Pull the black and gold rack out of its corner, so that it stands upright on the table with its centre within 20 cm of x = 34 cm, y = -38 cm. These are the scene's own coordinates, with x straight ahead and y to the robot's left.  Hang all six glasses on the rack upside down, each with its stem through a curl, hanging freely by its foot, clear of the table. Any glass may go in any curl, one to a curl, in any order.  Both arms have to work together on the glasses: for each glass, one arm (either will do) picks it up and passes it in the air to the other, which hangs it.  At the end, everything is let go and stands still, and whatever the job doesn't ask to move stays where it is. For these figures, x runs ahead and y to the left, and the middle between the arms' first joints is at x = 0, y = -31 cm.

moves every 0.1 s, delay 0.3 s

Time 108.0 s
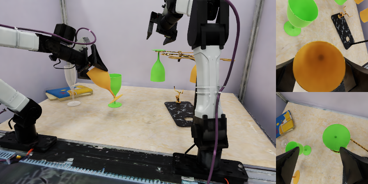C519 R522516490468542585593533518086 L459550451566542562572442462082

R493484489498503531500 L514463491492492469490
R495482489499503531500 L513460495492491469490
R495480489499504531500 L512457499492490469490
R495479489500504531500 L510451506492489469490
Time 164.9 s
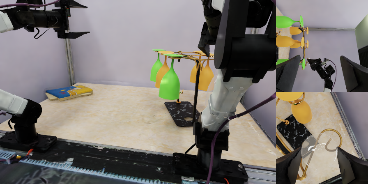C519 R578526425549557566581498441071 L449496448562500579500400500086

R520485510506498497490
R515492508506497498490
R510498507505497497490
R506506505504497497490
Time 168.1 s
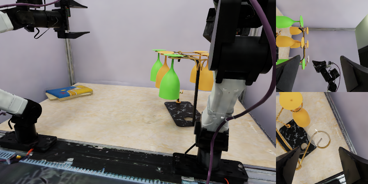C519 R580515420549552570582499443082 L449496448562500579500400500086

R498496493
R499496495
R499496495
R499496495
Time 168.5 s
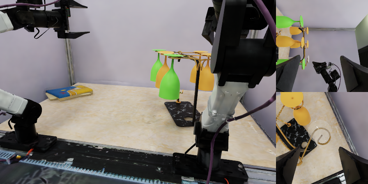C519 R578514418549552570582499443082 L449496448562500579500400500086

R499497497
hold
R500502499
R500502500
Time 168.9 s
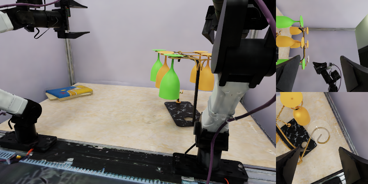C519 R578513417550551570581500442082 L449496448562500579500400500086

hold
hold
hold
hold
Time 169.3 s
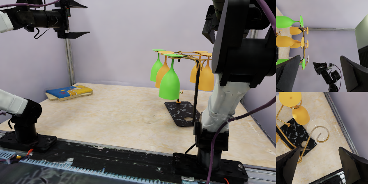C519 R578513416551552569580500441082 L449496448562500579500400500086

hold
hold
hold
hold
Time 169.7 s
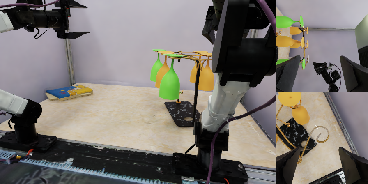C519 R578513417551552568580499440082 L449496448562500579500400500086

hold
hold
hold
hold
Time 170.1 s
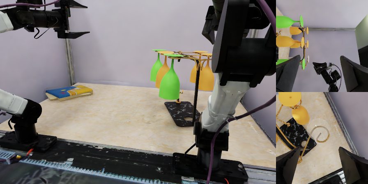C519 R578513417551552568580499441082 L449496448562500579500400500086

hold
hold
hold
hold
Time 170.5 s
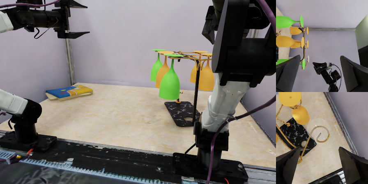C519 R578513417551552568580499441082 L449496448562500579500400500086

done
